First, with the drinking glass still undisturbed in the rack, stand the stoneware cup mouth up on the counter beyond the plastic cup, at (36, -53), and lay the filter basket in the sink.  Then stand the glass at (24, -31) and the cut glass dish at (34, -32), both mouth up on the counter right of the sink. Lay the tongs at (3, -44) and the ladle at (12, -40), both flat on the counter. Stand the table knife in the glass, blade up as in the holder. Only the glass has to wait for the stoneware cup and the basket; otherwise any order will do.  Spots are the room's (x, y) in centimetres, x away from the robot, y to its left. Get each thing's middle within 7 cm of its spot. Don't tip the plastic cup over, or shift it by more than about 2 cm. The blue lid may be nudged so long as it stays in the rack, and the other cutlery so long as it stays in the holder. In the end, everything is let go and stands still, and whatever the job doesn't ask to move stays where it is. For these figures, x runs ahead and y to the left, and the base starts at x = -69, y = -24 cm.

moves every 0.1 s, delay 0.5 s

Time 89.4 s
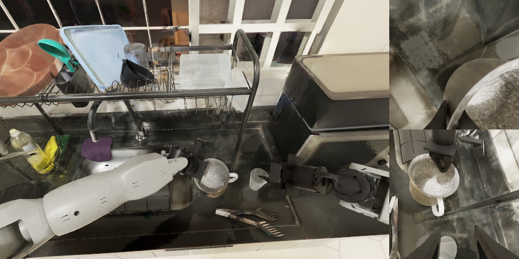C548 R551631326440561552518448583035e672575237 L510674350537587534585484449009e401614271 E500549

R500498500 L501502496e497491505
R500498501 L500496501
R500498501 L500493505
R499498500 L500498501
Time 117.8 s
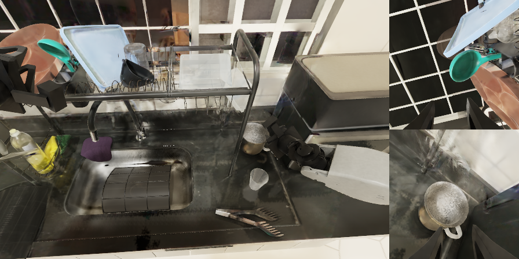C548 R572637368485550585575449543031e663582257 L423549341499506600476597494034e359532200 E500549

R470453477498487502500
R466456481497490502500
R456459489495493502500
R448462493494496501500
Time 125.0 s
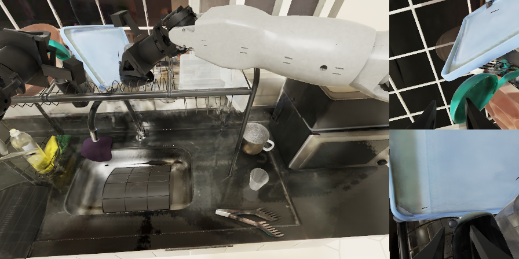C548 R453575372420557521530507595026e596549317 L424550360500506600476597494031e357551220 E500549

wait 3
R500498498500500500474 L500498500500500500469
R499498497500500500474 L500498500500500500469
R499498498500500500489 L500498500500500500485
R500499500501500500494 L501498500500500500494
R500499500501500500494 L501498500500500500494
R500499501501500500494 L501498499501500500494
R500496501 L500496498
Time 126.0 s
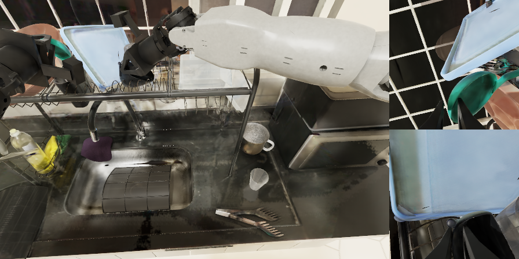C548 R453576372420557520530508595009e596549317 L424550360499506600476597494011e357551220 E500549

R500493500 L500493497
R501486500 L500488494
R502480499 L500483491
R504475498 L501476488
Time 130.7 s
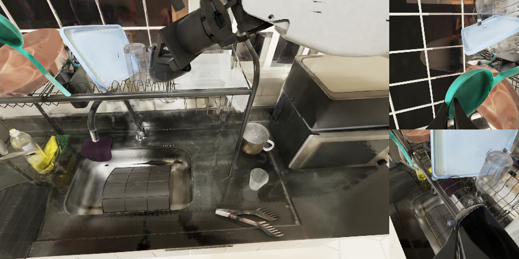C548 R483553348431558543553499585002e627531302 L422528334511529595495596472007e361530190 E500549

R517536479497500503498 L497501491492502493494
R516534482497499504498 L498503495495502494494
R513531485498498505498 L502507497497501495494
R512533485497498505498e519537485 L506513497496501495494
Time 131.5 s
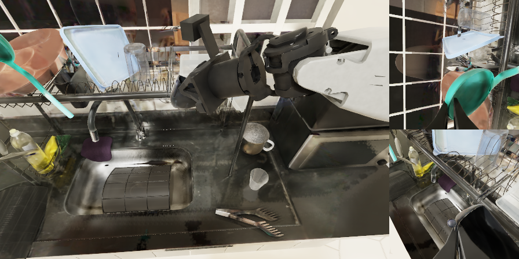C548 R496564333430553549558501581002e641542294 L421530328522543588510588454006e363530184 E500549

R502542499493505504498 L511518499497502496494
R499539505493508504498e495536499 L512516499497502496494
R497538508493508503498e492538500 L512517500497502496494
R496529505495506503498e493530500 L509512500498501498494
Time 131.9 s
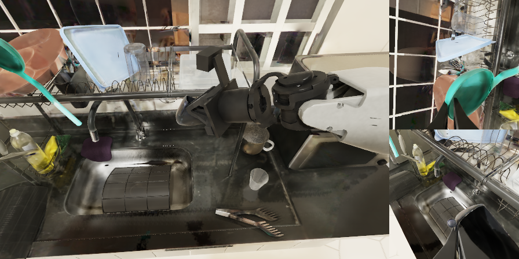C548 R499575330427550547558507581002e646553290 L423535327525544586513587452006e363530184 E500549

R497534505494506503498 L509512499498501498494
R497536506493507503498 L510513499498501497494
R496539509493509503498 L511517499497502496494
R496527505495506503498e492525498 L508512499497502497494
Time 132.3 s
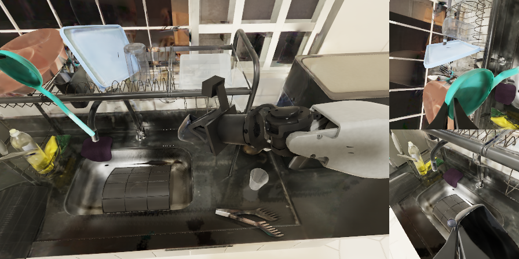C548 R499589330428549549563517576002e647564288 L427542327529546584517584449006e362531184 E500549

R496528503495505503498e492528496 L508512500498501497494
R497534506494507503498 L510514500498502497494
R497541508493509503498 L513518499496502496494
R496529503495505502498 L510512499497502497494
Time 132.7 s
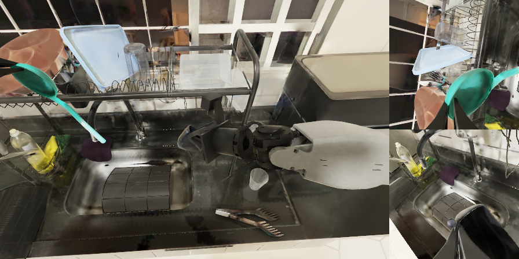C548 R499601333430549552569526567002e644574288 L430548326532547583519582446006e362532186 E500549

R495527502495505502498 L509511499498502497494
R497532507495507503498e490526494 L509514500498501497494
R497538509494508504498e488530492 L511518499497502496494
R497532502494506503498 L510513498497502497494
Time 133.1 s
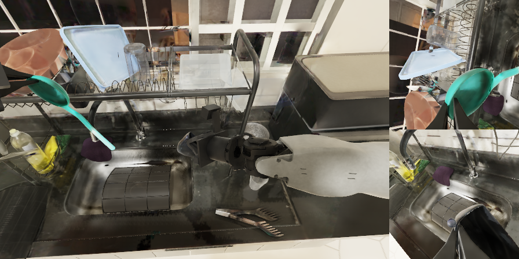C548 R498612337434550556574534558002e641584287 L433554327535548581521580444006e361533187 E500549

R497533500494505502498 L509512499497501497494
R496533504494507503498 L510513500498501497494
R495536509494508504498 L512517499497502496494
R495527504495505502498 L509514498497502498494
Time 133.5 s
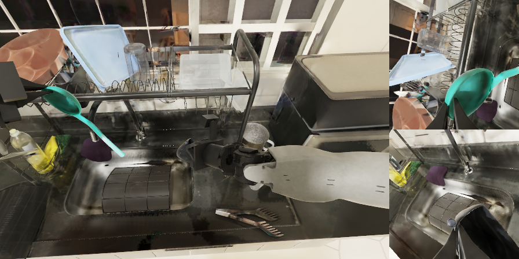C548 R497623340437550559577541549002e638591286 L436559326538548579523578441006e361534190 E500549

R495529502495505501498 L509511499498502497494
R494530507495508501498 L510513499498502497494
R492536510494509501498e478525496 L512518499497502496494
R492524505496505501498e484518496 L510513499498501497494
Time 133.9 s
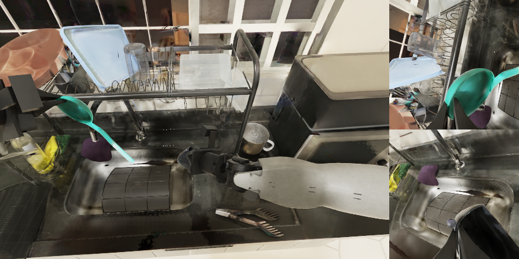C548 R496636343441552562580547537002e634599284 L440565326541549577525575439006e360535192 E500549

R491526504495505498498 L509511499498501497494
R490529511495507496498 L510512499497502497494
R488530520496510495498 L511516499497502497494
R486518511498506497498 L509512499498502497494
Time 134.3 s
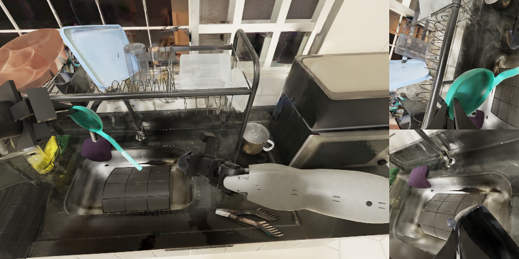C548 R495647347446555564582551526002e629606284 L443571326544550575527572436006e359537194 E500549

R486518510498505497498 L506507499
R487525513496507496498 L504505500499501498494
R490533519495510494498 L504505500
R488521510497506497498 L504504500
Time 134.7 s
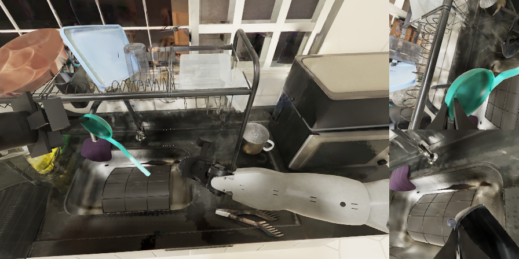C548 R493659352455561565586549513002e621612284 L446576326547550573528569434006e359538197 E500549

R485519508498504498498 L502502500
R487525511497505497498
R492534517496508495498
R491522508498505497498
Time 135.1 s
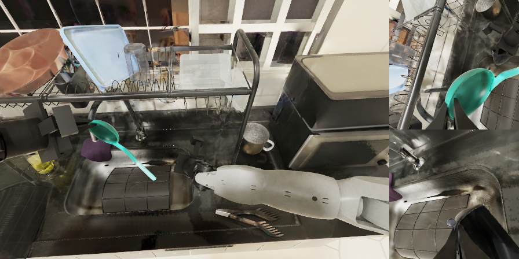C548 R490668359466566568590544502002e610616288 L449580325549550571529568432006e358540199 E500549

R490522502499502499498e482502503
R493529502e484504499
R500537506499501498498
R500524505 L501498500
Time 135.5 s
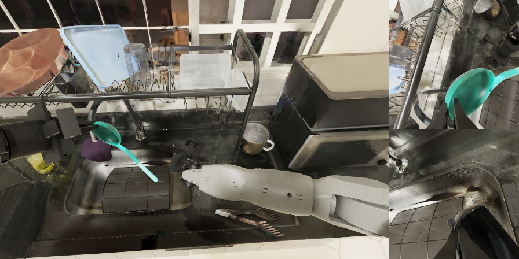C548 R486678364475569568591540492002e600619290 L449581325550550571529567432006e358540200 E500549

R498522500
R495520498
R496520498
R499519497
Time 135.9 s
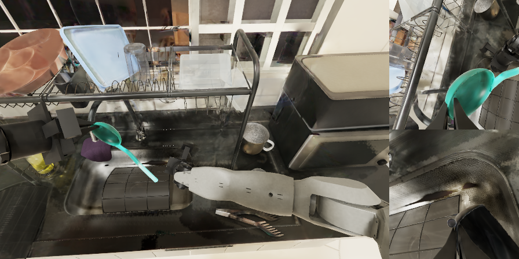C548 R484688367479571567592538488002e592622290 L449581325550550571529567432006e358540200 E500549

R499512498
R498509498
R497508497
R497509496
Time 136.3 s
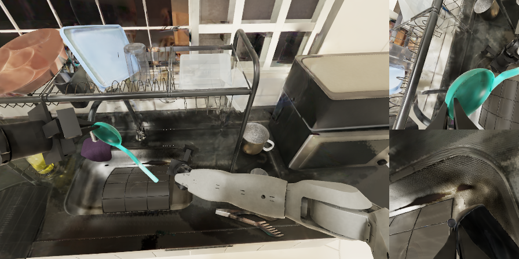C548 R484697369480571567592538487002e588624289 L450581325550550571529567432006e358540200 E500549

R498510496
R498507496
R498506497
R498507497
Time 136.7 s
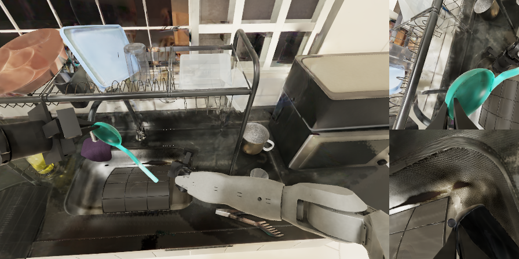C548 R484701370481572567592537487002e586626287 L450581325550550571529567432006e358540200 E500549

R498506497
R498504496
R498502497
R498500497
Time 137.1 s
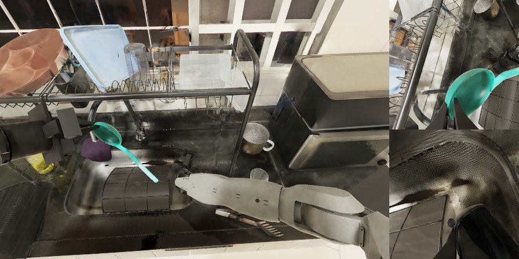C548 R484704369481572567592537487002e585626287 L450581325550550571529567432006e358540200 E500549

R498500497
R499501498
hold
hold
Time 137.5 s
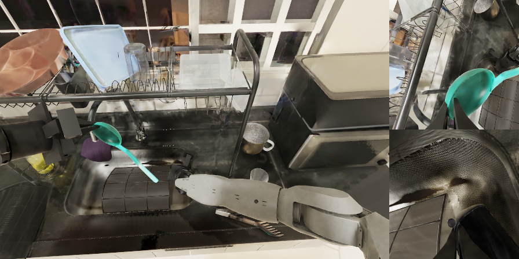C548 R484705369481572567592537486002e585627286 L450581325550550571529567432006e358540200 E500549

hold
hold
R500498500
hold
hold
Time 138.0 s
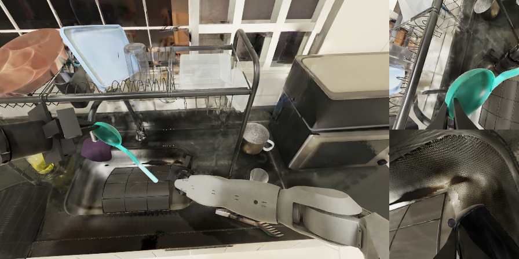C548 R484706369481572567592537487002e584627286 L450581325550550571529567432006e358540200 E500549

hold
hold
R500498500500500500528
R500498500500500500528
R500498500500501500521
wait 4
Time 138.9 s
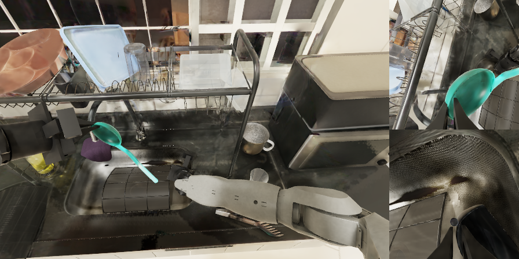C548 R484706369481572567592537487017e584627286 L450581325550550571529567432006e358540200 E500549

hold
hold
R500493498
R500487496
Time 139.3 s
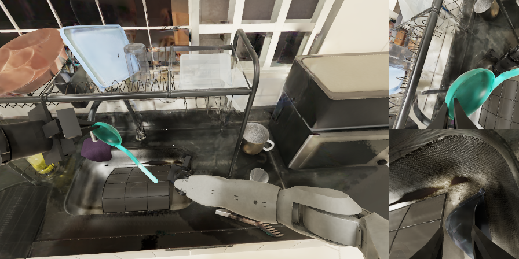C548 R484706369481572567592537487029e584627286 L450581325550550571529567432006e358540200 E500549

R501476492
R502467489
R510464490502497502500
R514461494503495504500
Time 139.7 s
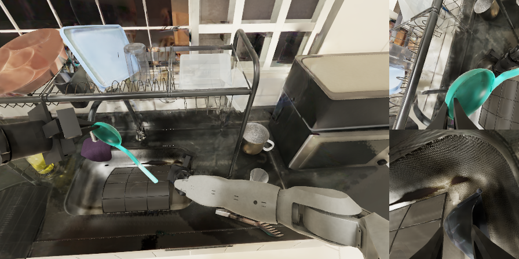C548 R484706368481572567592537487029e585627286 L450581325550550571529567432006e358540200 E500549

R518469496503496502500
R521472495504494503500e536492493 L503504500498499499494
R520469492504492505500e540491490 L506509500497498498494
R520467489504492506500 L508512501497498497494
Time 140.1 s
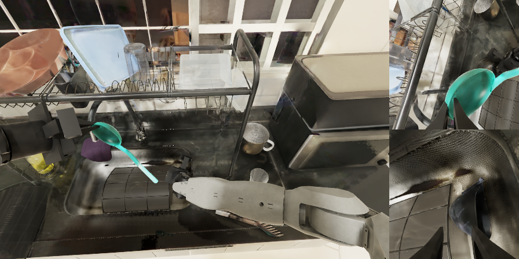C548 R482698362479572566592538487029e589626286 L450581325550550571529567432006e358540200 E500549

R520481492503495502500 L506509500498499498494
R520481493503494502500 L510516500497498496494
R517473490504492504500 L514524501495497495494
R518466487505491506500 L520532499492497494494
